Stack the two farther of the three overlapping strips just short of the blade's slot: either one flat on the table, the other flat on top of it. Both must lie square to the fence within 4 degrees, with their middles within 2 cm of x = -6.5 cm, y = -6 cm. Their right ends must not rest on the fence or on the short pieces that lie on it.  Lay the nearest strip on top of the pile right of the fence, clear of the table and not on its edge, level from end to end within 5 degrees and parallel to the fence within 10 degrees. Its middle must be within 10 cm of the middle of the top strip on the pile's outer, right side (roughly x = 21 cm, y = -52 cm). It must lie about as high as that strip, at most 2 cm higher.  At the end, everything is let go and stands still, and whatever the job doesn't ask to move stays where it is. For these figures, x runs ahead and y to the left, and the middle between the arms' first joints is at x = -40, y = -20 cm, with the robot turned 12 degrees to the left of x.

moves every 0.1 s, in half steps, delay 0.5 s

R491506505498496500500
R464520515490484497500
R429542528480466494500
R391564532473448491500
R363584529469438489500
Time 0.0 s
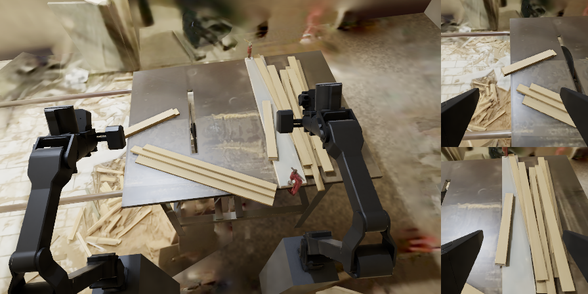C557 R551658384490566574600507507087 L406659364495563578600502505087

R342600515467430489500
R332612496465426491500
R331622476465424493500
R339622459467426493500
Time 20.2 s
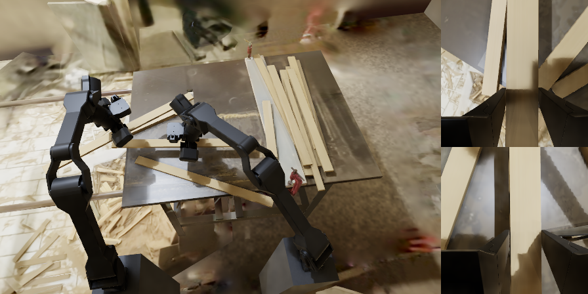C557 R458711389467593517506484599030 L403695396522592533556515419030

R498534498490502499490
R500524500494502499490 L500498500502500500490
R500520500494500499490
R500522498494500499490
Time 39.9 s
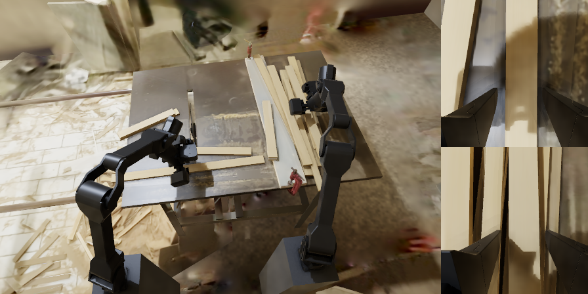C557 R577714436492591541599505509049 L458723371536593508510505401048

R500482500501502494525 L489490527496506500500
R500478500501502494500 L487492527496506500500
R502478500501504494500 L491492527496506500500
R500482500501504494500 L489492527
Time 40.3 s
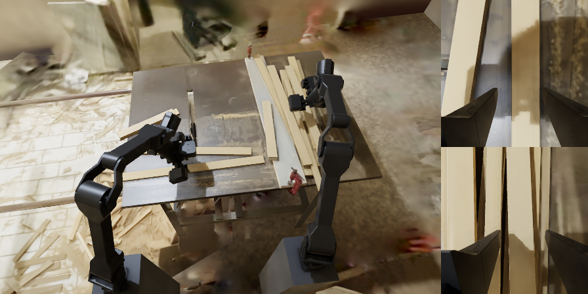C557 R577709436498591542600499507055 L458719373537593507509504400048

R498488502 L492492523498504500500
R498496502 L492494521496504500500
L494494520498506500500
L492496517498504500500
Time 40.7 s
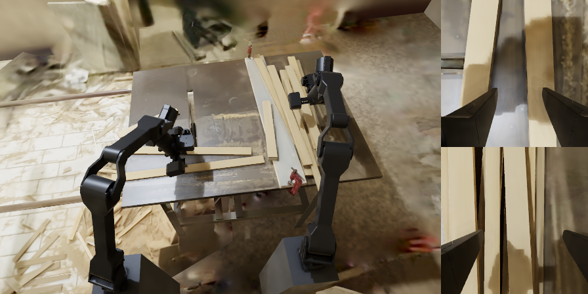C557 R577705436502591542600495505086 L455718379537593502504501400048

L492494517498504500500
R500504500 L495494516
L497494514498502500500
L497496512498502498500
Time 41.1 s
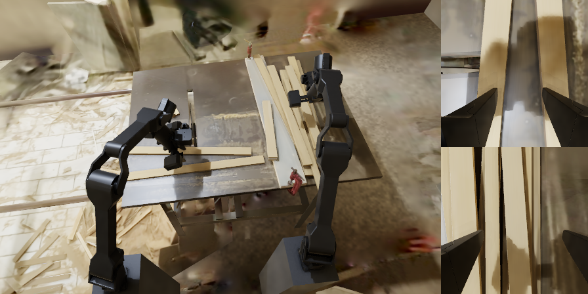C557 R577703437505590543600493504086 L454717383538593500502499400048

L497496510
L495496510500502500500
L497498508
L497496508498502500500
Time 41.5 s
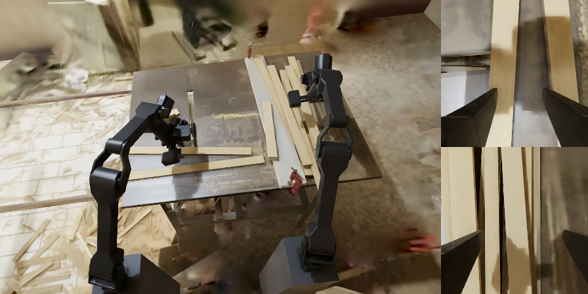C557 R577704437505590542600493504086 L452716386538593497499498400048

L497496508
L495496510
L497498508498502500500
L499496508
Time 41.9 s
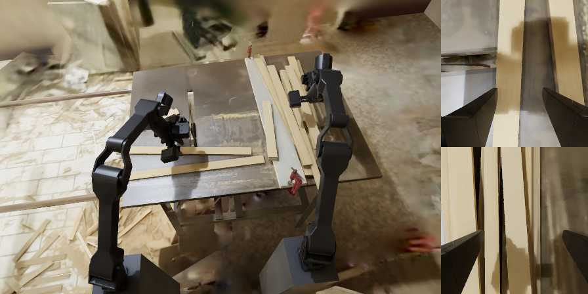C557 R577704436505590542600493504086 L452716388538592496498497400048

L497496508
L497496508500502500500
L495496510
L495498510498502500500
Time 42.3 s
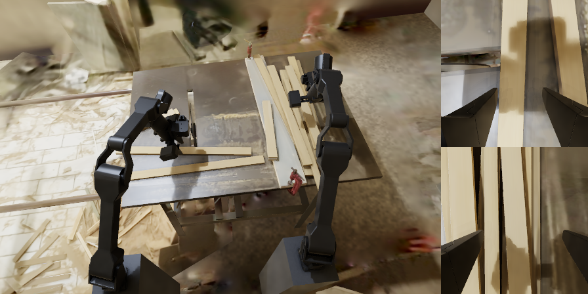C557 R577704436505590542600493504086 L451716390538592495497496400048

L499496506
hold
hold
hold
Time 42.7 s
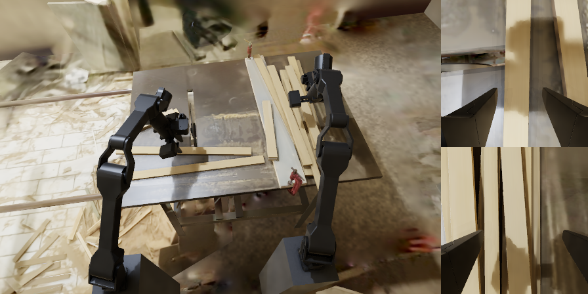C557 R577704436505590542600493504086 L450715391538592494495495400048

hold
hold
hold
hold
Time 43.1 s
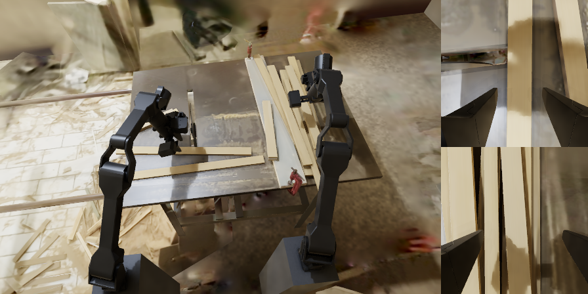C557 R577704437505590542600493504086 L450715392538592492495494400048

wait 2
L500512500
L502526496496500500500
L502522496
L504524496
L504526496496500500500
L502518496
L500514496
L500514498
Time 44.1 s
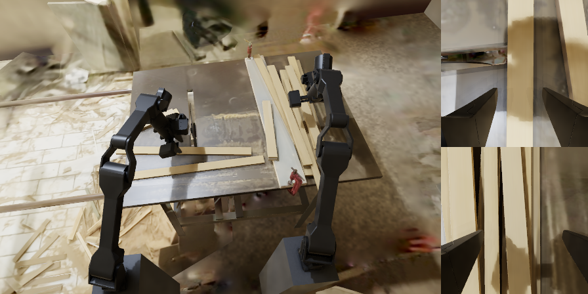C557 R577704437505590542600493504086 L450718392538592491495493400048

L500510502
L502506500
L500504500500500500474
L500504500500500502474
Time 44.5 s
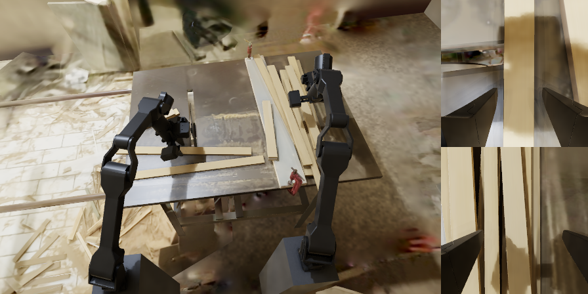C557 R577704437505590542600493504086 L451722391538592489494491401048

L498506498500500502488
L500504496498500500493
L498504498498500500493
L498504498498500502493
